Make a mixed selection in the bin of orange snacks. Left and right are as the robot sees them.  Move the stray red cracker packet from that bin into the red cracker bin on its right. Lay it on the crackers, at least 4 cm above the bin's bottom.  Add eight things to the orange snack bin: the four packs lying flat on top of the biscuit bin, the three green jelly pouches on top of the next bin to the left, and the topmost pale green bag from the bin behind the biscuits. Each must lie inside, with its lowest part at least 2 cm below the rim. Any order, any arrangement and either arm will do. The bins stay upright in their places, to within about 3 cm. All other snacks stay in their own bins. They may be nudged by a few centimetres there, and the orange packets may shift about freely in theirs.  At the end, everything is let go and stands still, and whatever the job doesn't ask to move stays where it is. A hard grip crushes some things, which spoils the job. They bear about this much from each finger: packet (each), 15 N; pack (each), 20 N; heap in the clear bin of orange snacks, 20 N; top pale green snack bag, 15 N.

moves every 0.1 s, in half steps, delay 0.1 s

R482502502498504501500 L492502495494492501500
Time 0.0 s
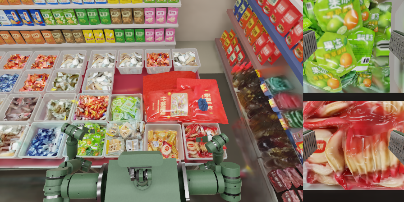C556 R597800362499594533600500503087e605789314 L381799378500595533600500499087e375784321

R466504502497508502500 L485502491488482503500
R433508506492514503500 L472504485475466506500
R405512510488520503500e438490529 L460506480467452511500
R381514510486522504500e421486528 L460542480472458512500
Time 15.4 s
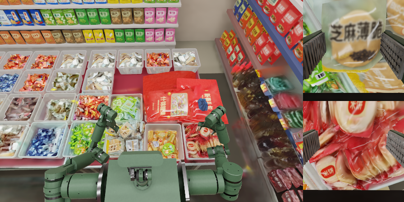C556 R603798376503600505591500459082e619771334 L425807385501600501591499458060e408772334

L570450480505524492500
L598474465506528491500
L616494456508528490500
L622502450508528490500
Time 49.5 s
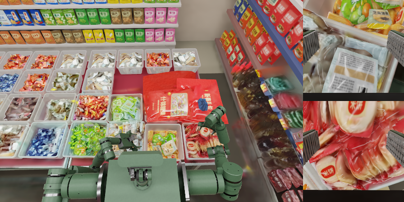C556 R603798376503600505591500459082e619771334 L477798360548582530538512408083e408790310

Le511502491
hold
hold
hold
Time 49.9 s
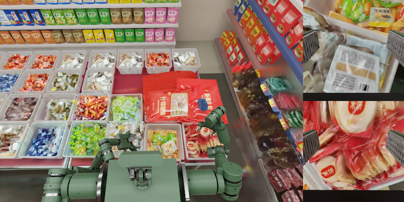C556 R603798376503600505591500459082e619771334 L476798360548582531538513408083e408791308

L494506499499502510500
L490514495499506517500
L483522492500510526500
L476532489499514536500e536482516
L476532489498518539500e542480511
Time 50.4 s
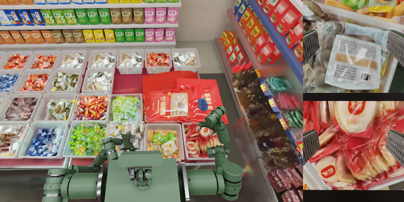C556 R603798376503600505591500459082e619771334 L473802358535589528530517406083e411788312

L477532486496518538500
L485542495496512528500
L495548503498508515500
L499544506500504507500
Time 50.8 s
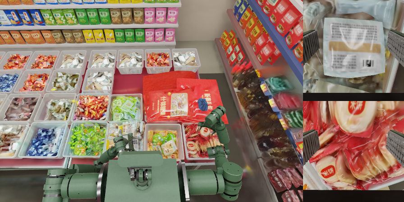C556 R603798376503600505591500459082e619771334 L469811356516596523515520403083e416786314

L503538508e500516469
L501530506e508514464
L503524501
L503514501498500501495
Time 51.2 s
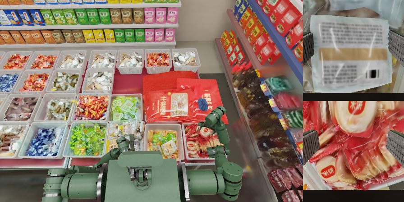C556 R603798376503600505591500459082e619771334 L470818358514596523514521403083e415788310

L500504500498500501495
L500498500500500500495e518504479
L500500500500500500495e521504473
L501502497499500498495
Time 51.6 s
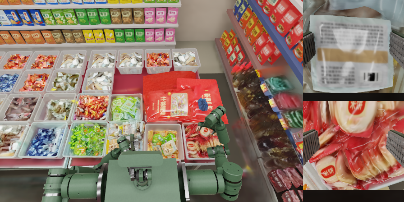C556 R603798376503600505591500459082e619771334 L470819358514596523514521403079e416789308

L499500498500500500495
L500500500500500500495
L500500500500500500507
hold
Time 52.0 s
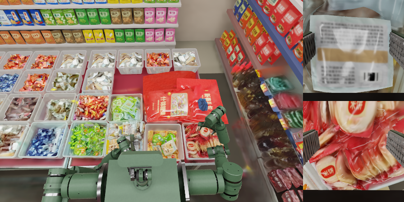C556 R603798376503600505591500459082e619771334 L470819358514596522514520403079e417789307

hold
hold
hold
L499488498
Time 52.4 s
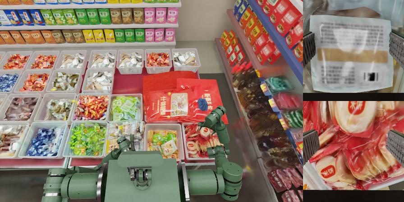C556 R603798376503600505591500459082e619771334 L470819358514596522514520403079e418788307

L499476498
L507448500498500497500
L513428501497498495500
L543434513495496489500
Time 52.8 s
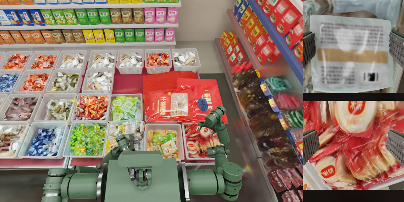C556 R603798376503600505591500459082e619771334 L470811357515597521514519403079e422785309

L572444521491494482500
L602470528486490478500
L623492534484490475500
Re500500500 L570498518490494487500e498480532
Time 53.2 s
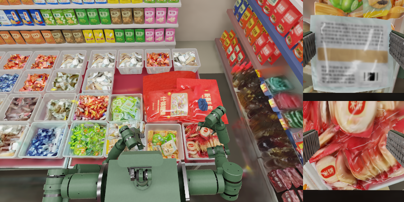C556 R603798376503600505591500459082e619771334 L488803362528595514522509403079e433777314

L568498519493496493500e491476546
Re500500500 L550500520e494482532
L565500521497498495500
L580536523497498495500
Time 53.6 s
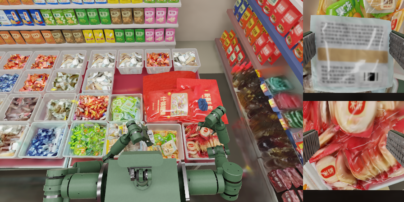C556 R603798376503600505591500459082e619771334 L503803366534594510524502403079e433772320

L574566517498498497500e492494517
L546594506e471512514
L524608504
L513590499
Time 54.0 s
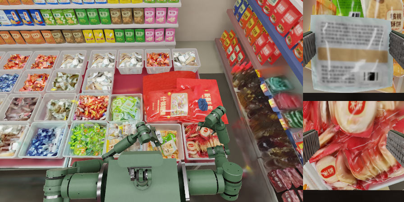C556 R603798376503600505591500459082e619771334 L516818370536593510526500403079e432772322

L509566499
L507550500
L504538500
L502520499500500500514
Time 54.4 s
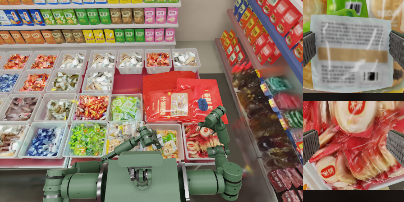C556 R603798376503600505591500459082e619771334 L519832370536593510526500403079e430775319

L499506498498500501506
L499500498498500501505
hold
hold
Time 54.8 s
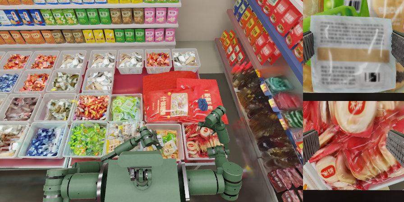C556 R603798376503600505591500459082e619771334 L519833369535593509526500403082e430775319

hold
L494482499
L489464497
L487436501
L484414505
L477390517
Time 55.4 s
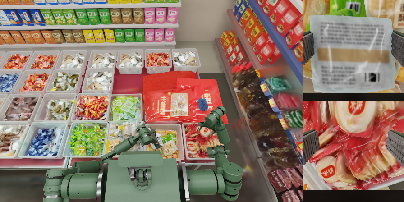C556 R603798376503600505591500459082e619771334 L516823369535593509526500403082e430773322

L471374525502498499500e499450555
L444408558504492500500e469460564
L417446590506488501500
L407476600504482502500
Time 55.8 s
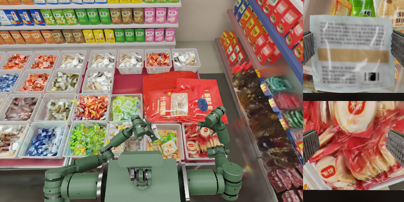C556 R603798376503600505591500459082e619771334 L506802378535593511529501404082e428766331

L405494604504480502500
L404500607506474501500e433492540
L407500608507466500500e436494533
L406500610512458500500
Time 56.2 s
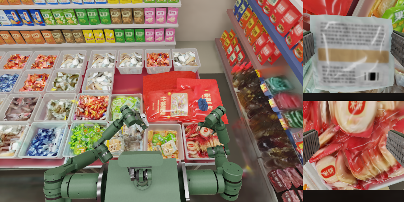C556 R603798376503600505591500459082e619771334 L486801401531593521546504411082e417764339

L409500611513452499500
L412502612514450496500
L413500611516450492500
L412502609517450489500
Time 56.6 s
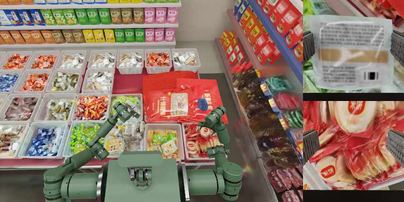C556 R603798376503600505591500459082e619771334 L466800425522589540575511435082e409765341

L411504610518452487500
L427532590514464489500
L442562569511474491500
L465562538505486497500
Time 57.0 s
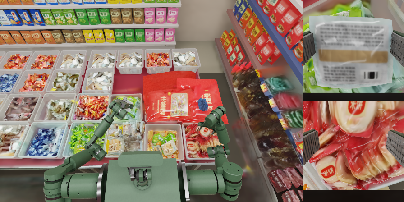C556 R603798376503600505591500459082e619771334 L450805447515581557592510462082e404768340

L484550512
L495524503
L497508499
hold
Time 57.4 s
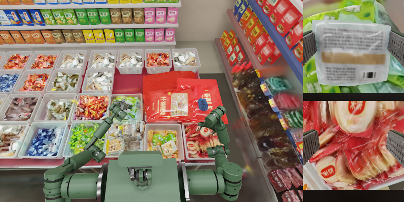C556 R603798376503600505591500459082e619771334 L446813450513580558593510466082e402770338

hold
hold
hold
hold
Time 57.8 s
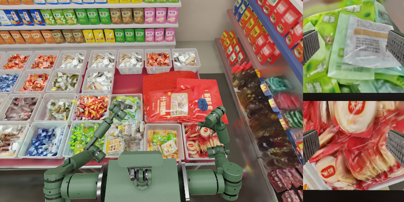C556 R603798376503600505591500459082e619771334 L446813450513580558593510466082e402770338

hold
hold
hold
hold
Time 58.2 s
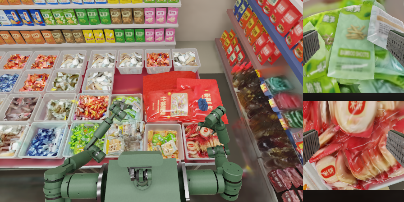C556 R603798376503600505591500459082e619771334 L446813450513580558593510466082e402770338

L499516503496500500500
L500534504492500503500
L501548506489500505500
L503560508485500507500
L503550512492500505500
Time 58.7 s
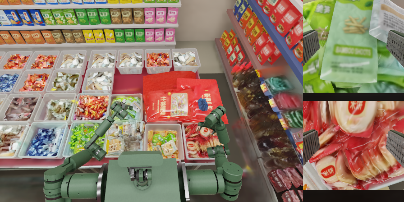C556 R603798376503600505591500459082e619771334 L446822451511585552593509465082e403767340

L503536517
L502528515
L503522512
L500514504498500501495
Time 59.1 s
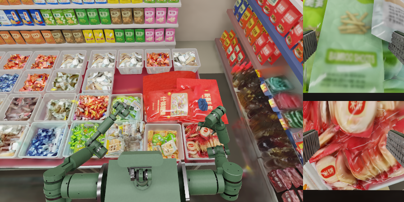C556 R603798376503600505591500459082e619771334 L447829455510586551593510465087e406763343

L499506498498500501495
L499504498500500500495
L501502497500502500495
L500500496498500501495
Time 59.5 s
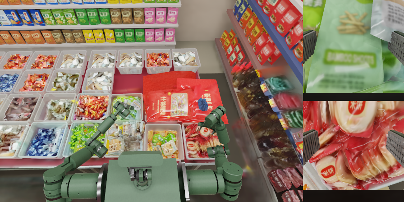C556 R603798376503600505591500459082e619771334 L448829455510586551593510465085e406762343

L498502497498500501495
L497502499500500500495
L497502499500502500495
L499502498500502500495
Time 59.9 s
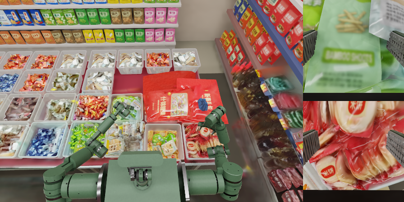C556 R603798376503600505591500459082e619771334 L448829455510586551593510465082e406762343

L496502498498500501508
L496504498
hold
hold
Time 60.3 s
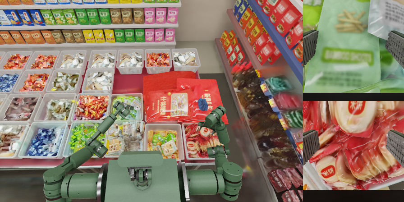C556 R603798376503600505591500459082e619771334 L448829455510586550593509465080e406762343

hold
L499498498500500500514
L500496500500498500505
L496484490
L496472482
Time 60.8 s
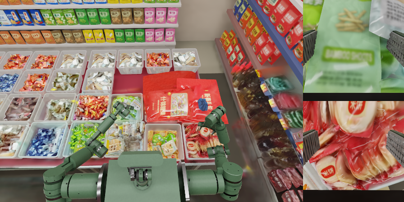C556 R603798376503600505591500459082e619771334 L447828454509586550594509466083e406763343

L497452483507502496500
L498434485513502494500
L497444488514502496500
L500456493511502495500
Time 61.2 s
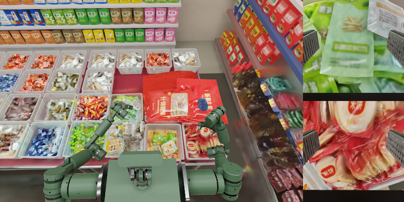C556 R603798376503600505591500459082e619771334 L446817451512583555594509466083e403768340

L500478496
L500496500
hold
hold
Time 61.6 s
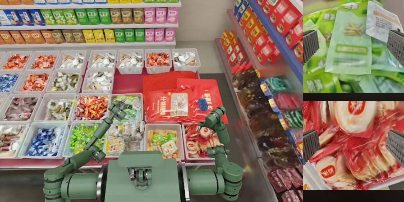C556 R603798376503600505591500459082e619771334 L446813450514580558594509466083e402770338

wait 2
L499516506497500502500
L499532510492498505500
L500548514488498507500
L500558519488500507500
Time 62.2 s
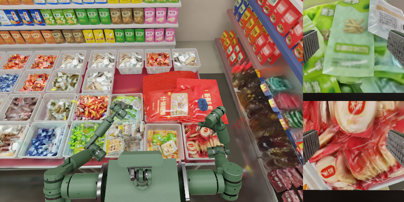C556 R603798376503600505591500459082e619771334 L446818452511583554593510466083e403767340

L500548519492500505500
L503536520
L503526517
L501522513
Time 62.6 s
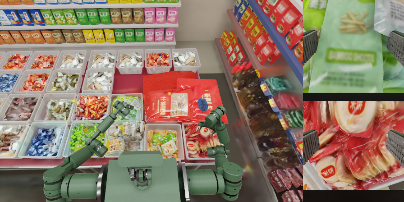C556 R603798376503600505591500459082e619771334 L447828456509586550593511465083e406761344

L500512504500500500495
L499504498500500500495
L499502498500500500495
L497502499498500501495
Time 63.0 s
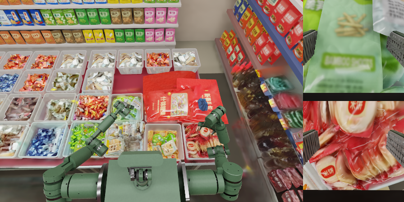C556 R603798376503600505591500459082e619771334 L447829457509586551593511465082e407759345

L497502499498500501495
L499502498500500500495
L499502498500500500495
L497502499500500500495
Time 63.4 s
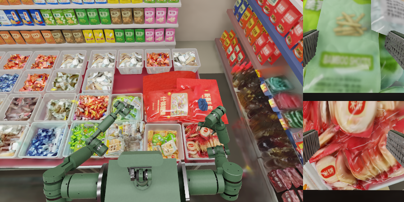C556 R603798376503600505591500459082e619771334 L447829457509586551593511465079e407759345

L497502499500500500495
L498502497498500501495
L499500498500500500495
L501500502500500500495
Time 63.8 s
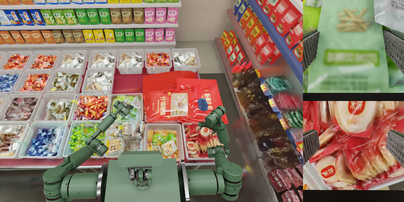C556 R603798376503600505591500459082e619771334 L447830457509586550593511465073e407759345

L500502500500500500495
L500498500500500500495
L499502498500500500495
L500500500500500500495
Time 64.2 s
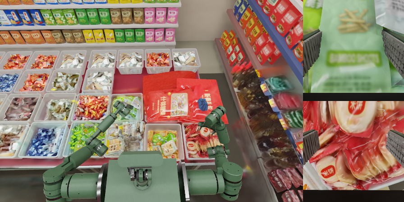C556 R603798376503600505591500459082e619771334 L447830457509586550593511465067e407759345

L500500500500500500495
L500500500500500500495
L498488497500500500495
L499474494500500500495
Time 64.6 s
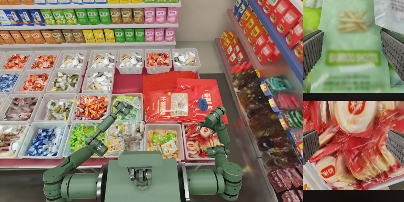C556 R603798376503600505591500459082e619771334 L447829457509586550593511465064e407760345

L499450487500500500508
L496428482
L506406464499504498500
L513392445498508497500
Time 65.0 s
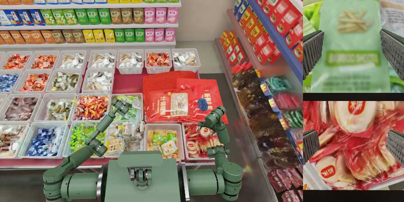C556 R603798376503600505591500459082e619771334 L446817452509586550593511465064e405761344

L536416418499520494500
L558444396498528489500
L569464388497530488500
L575470390500532488500
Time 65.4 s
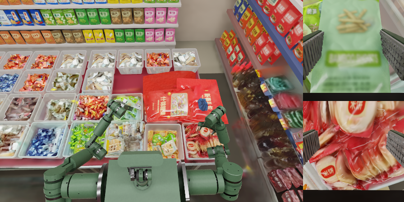C556 R603798376503600505591500459082e619771334 L455801433521587546587505450064e405767340

L585480395501530487500
L593488400501528487500
L603496408503528489500
L610500415503528489500
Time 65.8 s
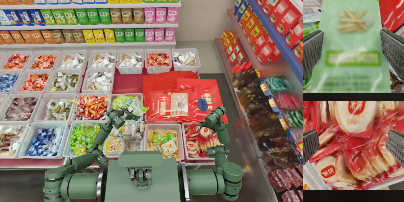C556 R603798376503600505591500459082e619771334 L474797411538583540574499432064e408774332

L612504416503526489500
L614504417504526488500
L612504419506526487500
L611506417506524487500
